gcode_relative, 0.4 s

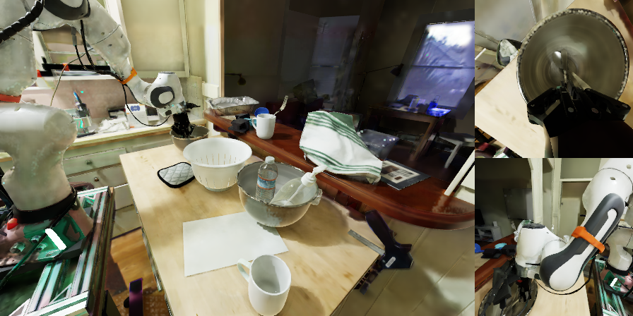R 464 399 82, 19 14 -97, 83 -55 8, 16. Camera 282 -588 473, 40 79 -46, 90 -43 3

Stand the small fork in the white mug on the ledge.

G91 G1 X-0.4 Y-0.3 Z-0.4 A0.0 B0.0 C0.0 S15.0
